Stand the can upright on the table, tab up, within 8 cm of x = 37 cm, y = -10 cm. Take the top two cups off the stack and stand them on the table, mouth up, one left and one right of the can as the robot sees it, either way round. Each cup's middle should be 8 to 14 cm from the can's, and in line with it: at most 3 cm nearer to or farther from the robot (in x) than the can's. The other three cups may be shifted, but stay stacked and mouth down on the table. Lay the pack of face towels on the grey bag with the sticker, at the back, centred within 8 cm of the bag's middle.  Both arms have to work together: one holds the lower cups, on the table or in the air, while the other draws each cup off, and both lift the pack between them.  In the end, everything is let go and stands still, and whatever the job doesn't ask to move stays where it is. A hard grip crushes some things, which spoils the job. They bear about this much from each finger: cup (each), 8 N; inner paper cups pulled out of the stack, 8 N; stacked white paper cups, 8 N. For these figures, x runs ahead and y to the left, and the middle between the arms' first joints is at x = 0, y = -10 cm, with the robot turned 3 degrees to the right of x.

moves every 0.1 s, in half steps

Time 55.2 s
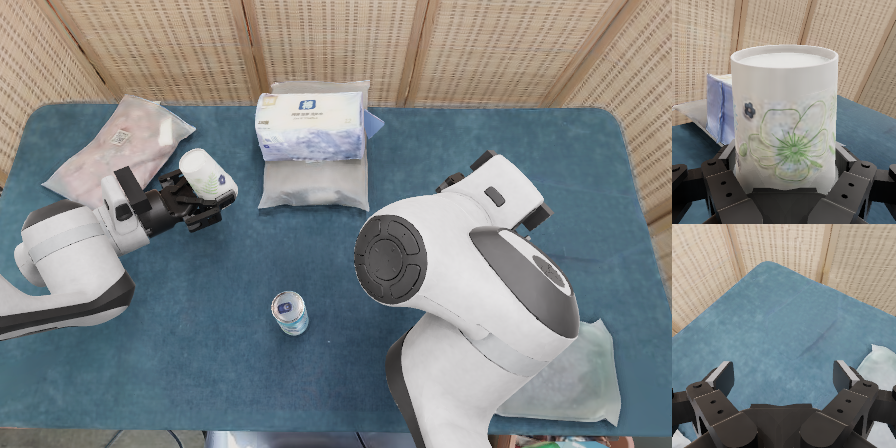C568 R563641314558570541558500419085e547552181 L455681349582517554557473422070e406574246

L518438509479514467500
L520432504473518462500
L520430502471520461500
L520434496468524464500
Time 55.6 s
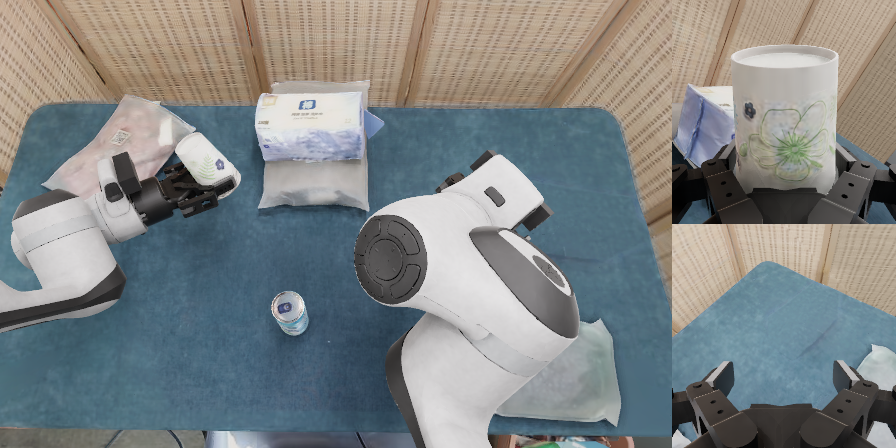C568 R563641314558570541558500419085e547552181 L458673349587509548546454424070e405573245

L518438492466526467500
L519444488465528469500
L519446486465528469500
L519450481464530472500
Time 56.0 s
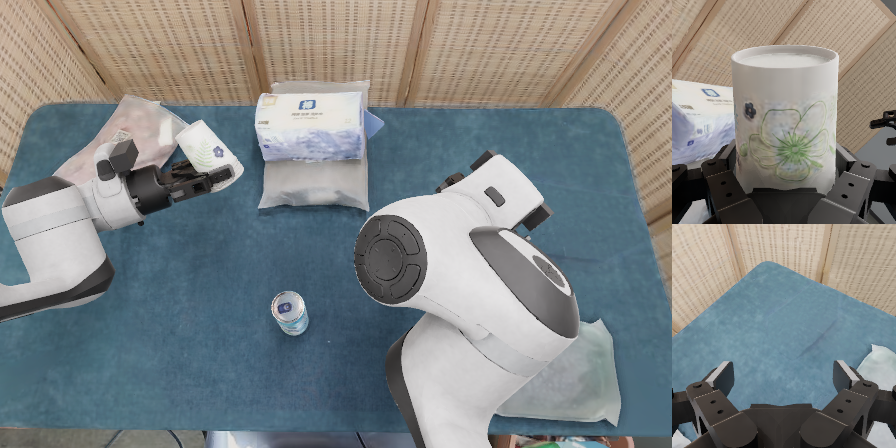C568 R563641314558570541558500419085e547552181 L462663347594500535526431432070e405573245

L519454479464530474500
L517458480463532476500
L516462478464534478500
L514464479462536481500
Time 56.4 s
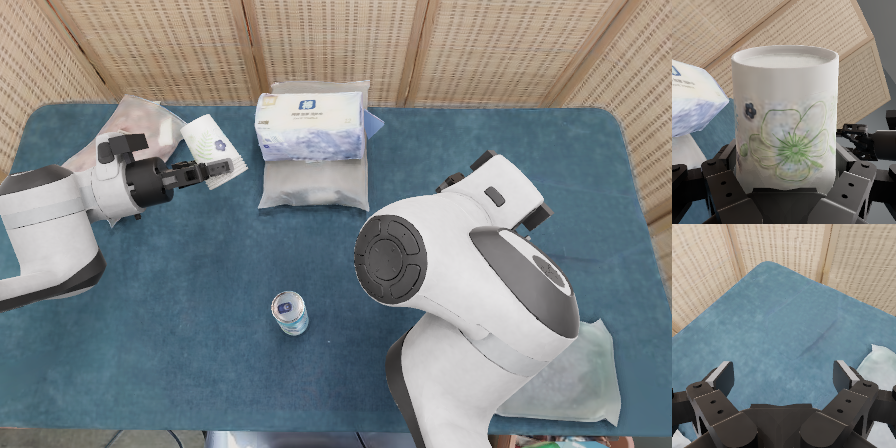C568 R563641314558570541558500419085e547552181 L466655343597494522507417445070e405573245

L515468481460536481500
L515472483461536483500
L515476483462536485500
L516478484460538487500
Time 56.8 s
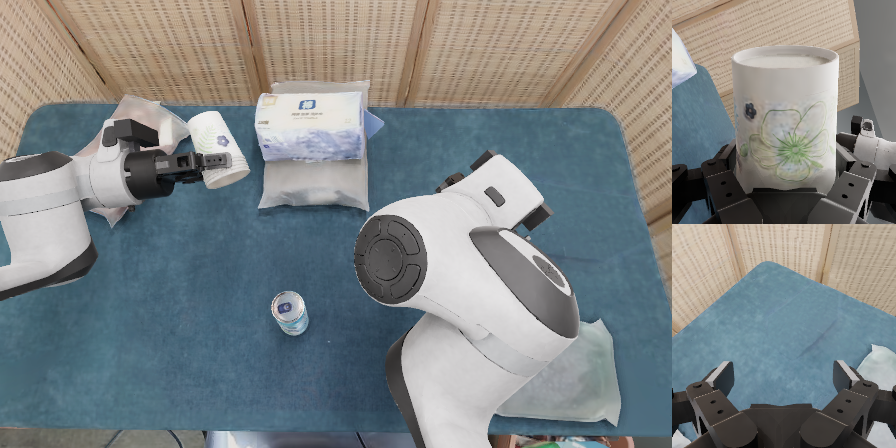C568 R563641314558570541558500419085e547552181 L468649339599490510495408462070e405574245

L516480484461540489500
L516482484462540491500
L517482486462540493500
L515484487461542496500
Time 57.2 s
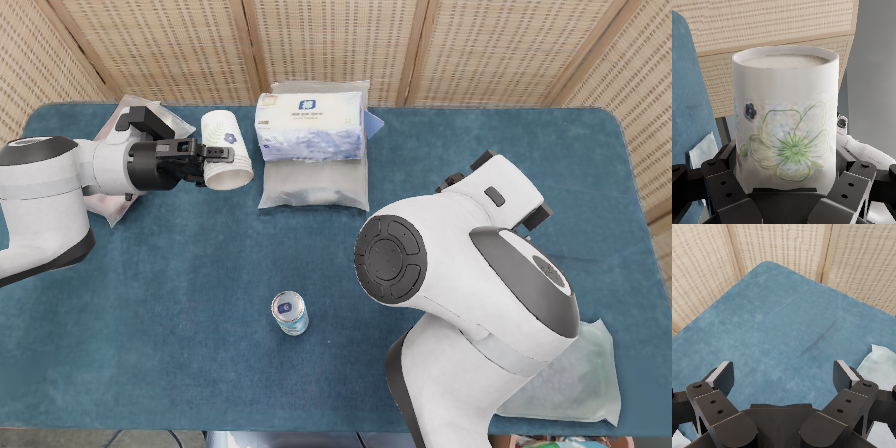C568 R563641314558570541558500419085e547552181 L472643335599486493485402488070e405575247

L514484485461542498500
R484504476505492494500 L511488488464540499500
R466506452508484487500 L509490489466538500500
R462508441510480484500 L504496492473532502500
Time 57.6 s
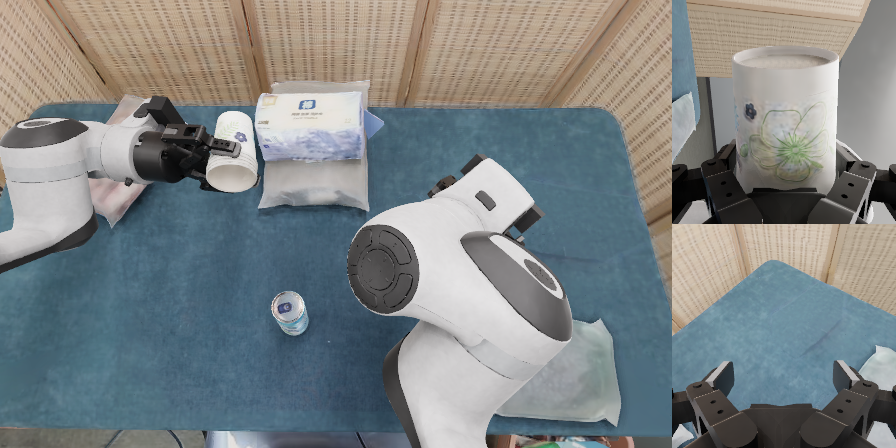C568 R559643314557570544562499422085e546552180 L475639331596484479485402510070e406578250

R449504426515476481500 L504496492473532502500
R444494421521474479500 L503494491470534505500
R459488431521480481500 L500498494478528503500
R456486434523478480500 L502498493477530505500
